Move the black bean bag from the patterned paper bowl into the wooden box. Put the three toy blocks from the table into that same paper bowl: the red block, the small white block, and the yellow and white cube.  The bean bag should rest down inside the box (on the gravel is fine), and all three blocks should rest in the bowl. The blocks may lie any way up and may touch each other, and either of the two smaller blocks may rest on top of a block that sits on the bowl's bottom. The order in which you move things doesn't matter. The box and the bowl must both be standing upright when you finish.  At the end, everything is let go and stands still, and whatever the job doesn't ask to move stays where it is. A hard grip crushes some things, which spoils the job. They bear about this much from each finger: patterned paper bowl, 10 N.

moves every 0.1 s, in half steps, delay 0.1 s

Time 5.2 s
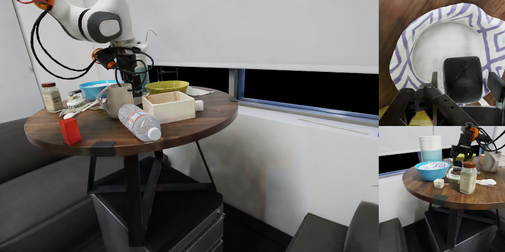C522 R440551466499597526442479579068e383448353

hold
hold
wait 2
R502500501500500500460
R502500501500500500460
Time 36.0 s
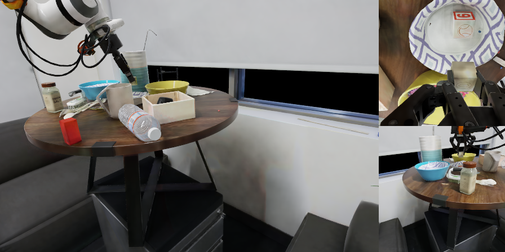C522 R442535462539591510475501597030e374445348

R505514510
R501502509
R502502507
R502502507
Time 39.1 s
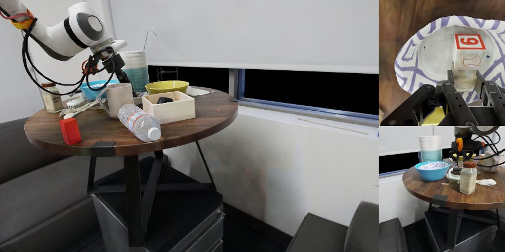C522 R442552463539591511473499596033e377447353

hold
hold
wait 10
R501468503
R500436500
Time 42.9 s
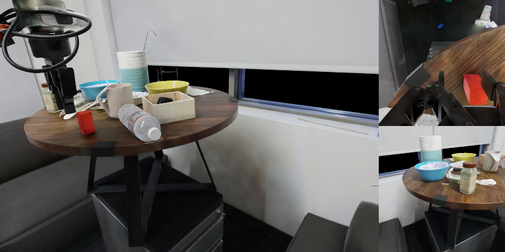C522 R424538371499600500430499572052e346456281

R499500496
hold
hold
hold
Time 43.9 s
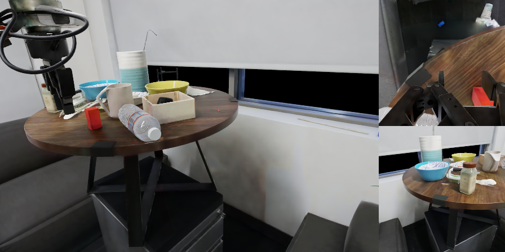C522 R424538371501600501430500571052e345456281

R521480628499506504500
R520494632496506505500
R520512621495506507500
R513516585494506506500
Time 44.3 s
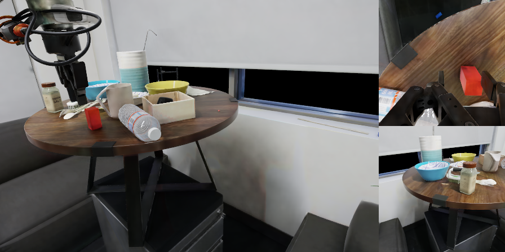C522 R427536385503600503430500571052e351451289

R508510551495506507500
R502500530498506506500
R497490522501506504500
R493488519502506505500
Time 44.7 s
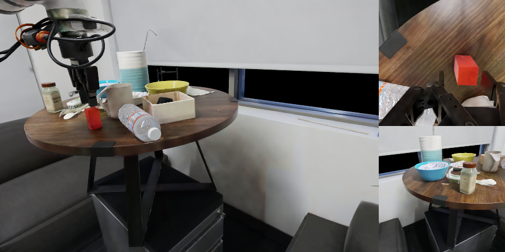C522 R429539391502600500430502571052e357446298

R492488518502506505500
R491492514
R493496508
R496500501
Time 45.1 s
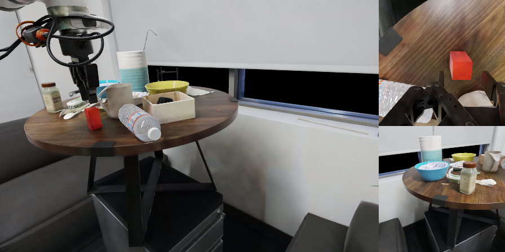C522 R428538393501600502432500573052e357446298

R497502497
R498502493
R499500496
hold
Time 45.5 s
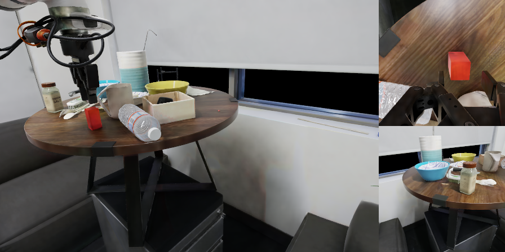C522 R428538394500600501432499573052e358446299

hold
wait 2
R499516502500502500500
R499532502500506500500
R499544502
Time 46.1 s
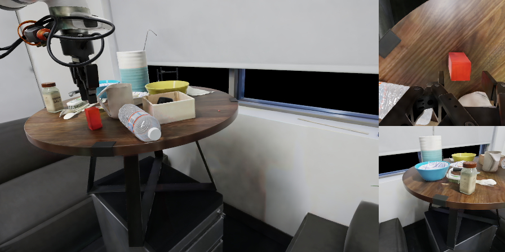C522 R428538393499600500432499574052e358445299

R501552504
R502550505
R502546505
R502532505506500496500
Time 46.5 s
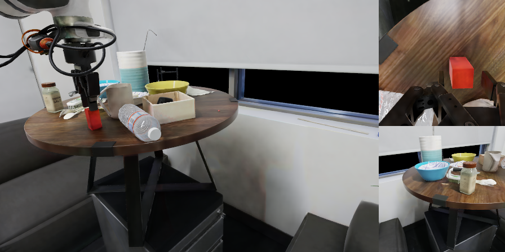C522 R428544393498600498434500575052e360445302

R502522505506500496500
R503514503506500496500
R503512503506500496500
R503512503506500496500
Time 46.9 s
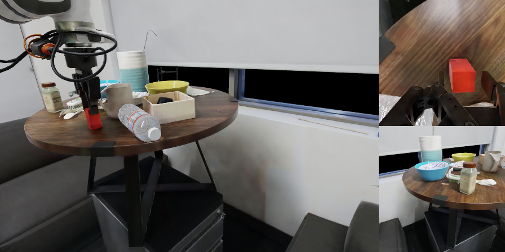C522 R428546393498600498434500575052e360444303

R503512503506500496500
R502510501504500495500
R503506499
R503500497
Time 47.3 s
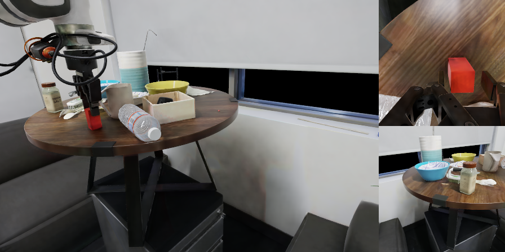C522 R428547394499600500433499575052e360444302

R504496495
R504496495
R502496494
R501498496
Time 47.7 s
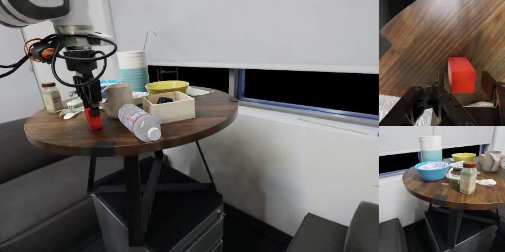C522 R428547394499600501434499575052e360444302

hold
hold
hold
hold
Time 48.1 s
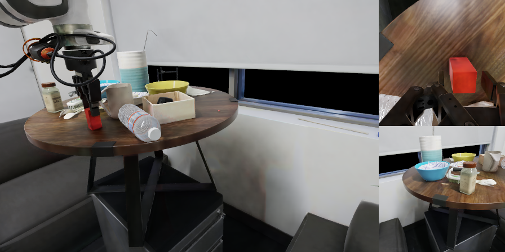C522 R428547394500600501434500575052e359445301

hold
hold
hold
R500500500499500502460
R500500500499500502460
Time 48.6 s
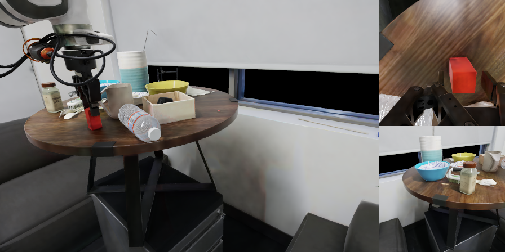C522 R428547394500600500434500575051e359445302

R500500500499500502460
R500500500499500502461
R500500500499500502470
R500500500499500502471
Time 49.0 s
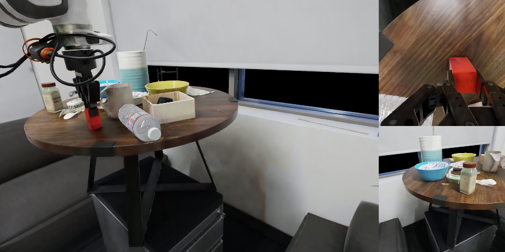C522 R428547394500600500434500575029e359445302

R500500500499500502471
R500500500499500502471
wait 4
R500470500
R500438500
R501388504
R499346508502500501490
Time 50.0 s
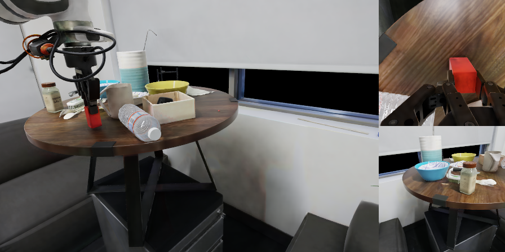C522 R429544393500600499434500575029e359445301

R498326529503506499490
R500320549504512499490
R507346585503522499490
R515370615500530500490
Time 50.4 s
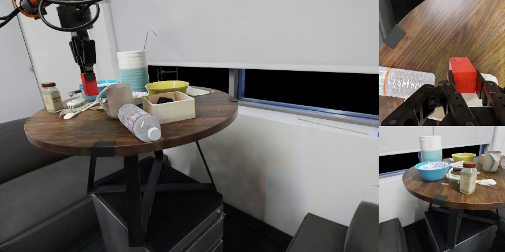C522 R430520397500600501437499578029e358445302

R525410648496538501490
R532438670495544502490
R539476683492544504490
R539500687492544504490
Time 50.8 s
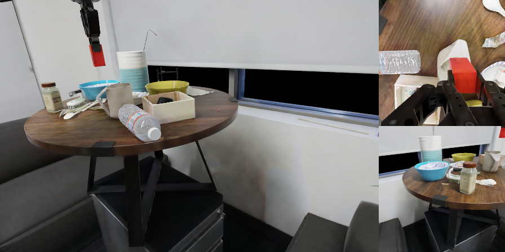C522 R432505412501600504450498587029e362442312

R536542671495538502490
R532574657495532502490
R525610629497520501490
R522630609501512498490
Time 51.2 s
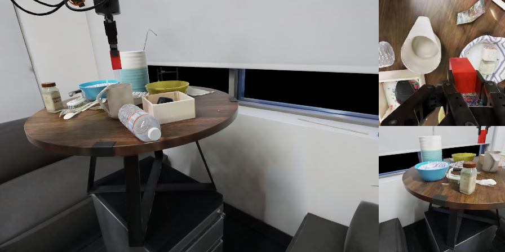C522 R438513438500600500469500595029e373443337

R514622583503508499490
R508606564505506498490
R500560542505504498490
R493524525505502498490
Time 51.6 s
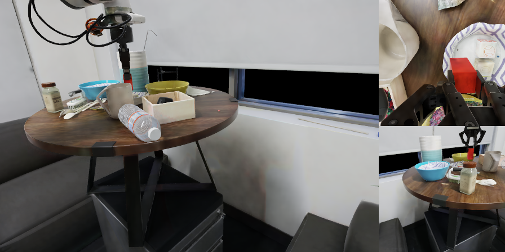C522 R441533449499600498473502596029e379446350

R488498517507502498490
R487486514507502498490
R487484513507502498490
R487484513508502496490
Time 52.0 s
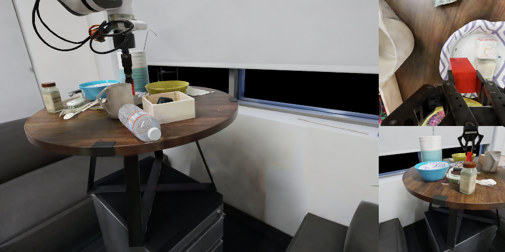C522 R442536450499600497473502596029e380447352

R489486509505500498490
R489492502
R492498497
R498504495
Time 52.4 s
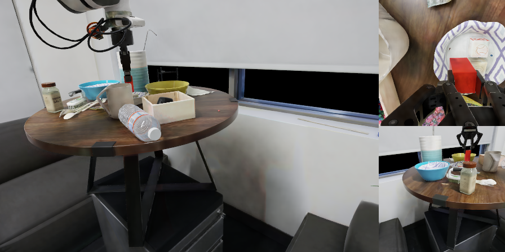C522 R440534452500600500473500596029e379447351

R499506496
R501506496
hold
hold
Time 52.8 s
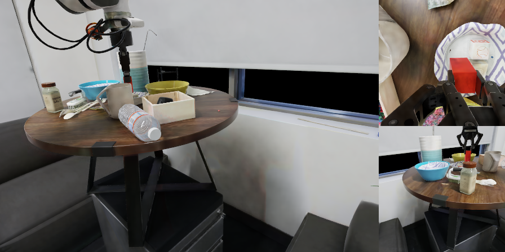C522 R440535452500600500473500596029e379446350

hold
hold
R502518501
R501538503
R501554504
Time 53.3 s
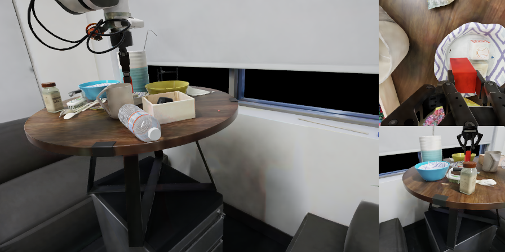C522 R440535452500600500473500596029e379446350

R500560506
R501556509
R502550511
R502534511
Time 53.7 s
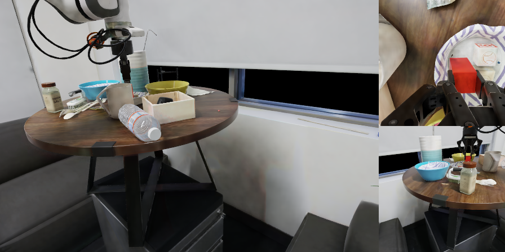C522 R440543452501600501473500596029e379447351

R502520511
R501510511
R501506511
R501506511
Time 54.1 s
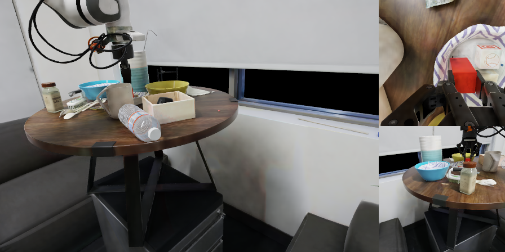C522 R440545452501600500473500596029e379447352

R501506511
R501506511
R501506509
R504504508500500500517
R504500508500502500517
R504498506500502500517
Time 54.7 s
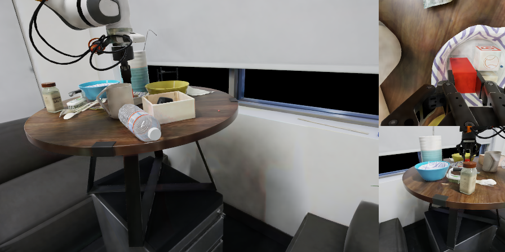C522 R439546452500600500473500596029e380447353

R503496503500500500510
hold
hold
hold
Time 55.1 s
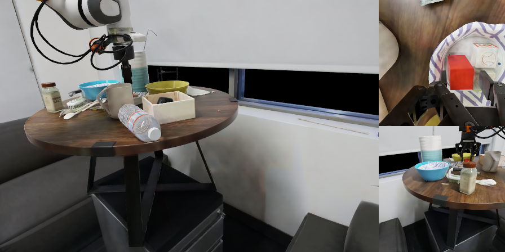C522 R440546453501600501474499597046e380448353

R499500496
R499500496
R499500496
R499500496
R499500496
R499500496
R499500496
R499500496
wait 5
R499470497
R499442497
R489402483500500500522
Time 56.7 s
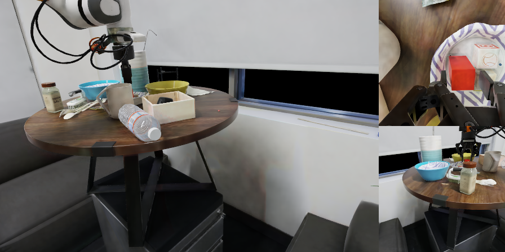C522 R440545453500600500474500596046e380447353

R481372468503500499522
R473372457503500499539
R467384448503500499530
R474426459501500498522
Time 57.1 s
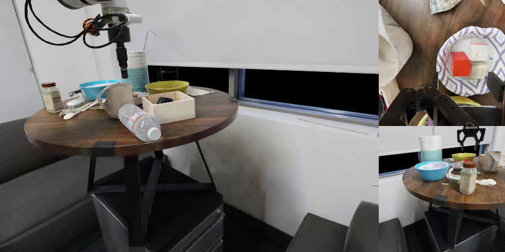C522 R438529450499600500474500597071e377445348

R484464473499500497513
R492494487
R496510492
R498512493
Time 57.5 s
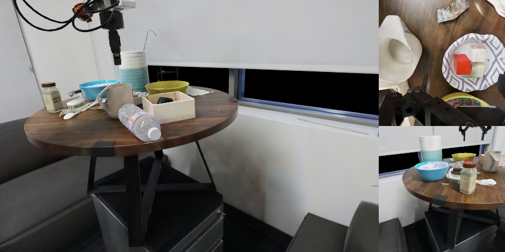C522 R435521446499600501474499596088e375444343

R500510494
R501506496
hold
hold
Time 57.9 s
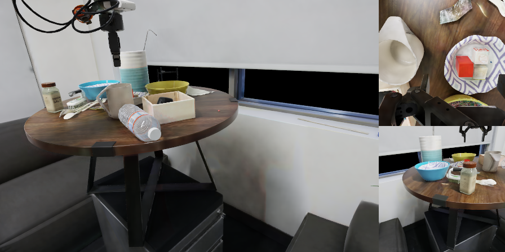C522 R435522446499600500473500596088e375444343

hold
hold
hold
hold
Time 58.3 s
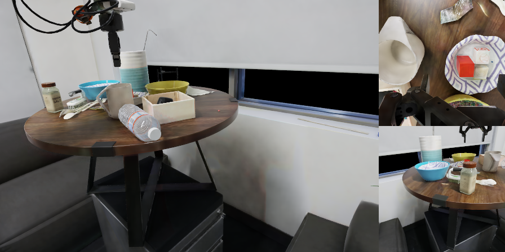C522 R435522445500600499473501596088e375444343

hold
hold
hold
hold
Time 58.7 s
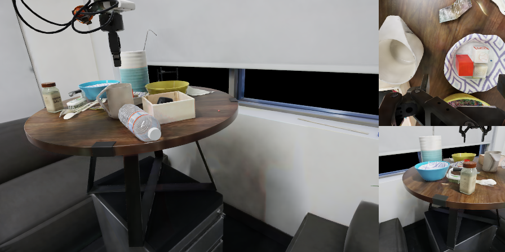C522 R435522446500600500474500597088e375444343

hold
hold
hold
hold
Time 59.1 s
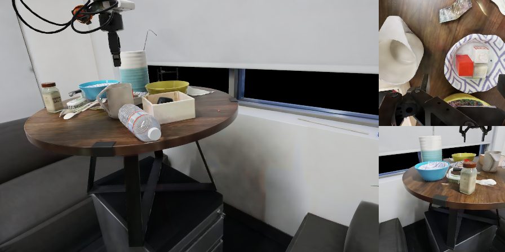C522 R435522446500600500474500597088e374444342

hold
hold
hold
hold
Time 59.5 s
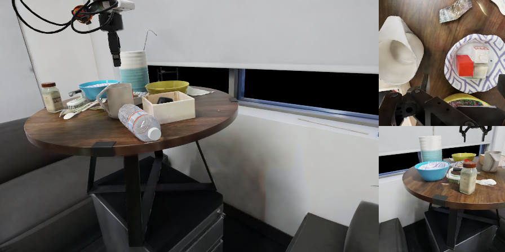C522 R435522446500600500474500597088e374444342

hold
hold
hold
hold
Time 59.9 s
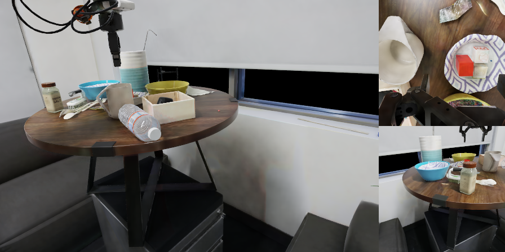C522 R435522446500600500474500597088e374444342

hold
hold
hold
hold
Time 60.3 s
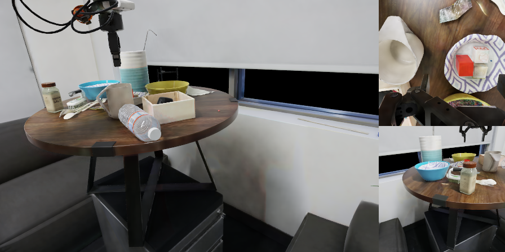C522 R435522446500600500474500597088e374444342

done
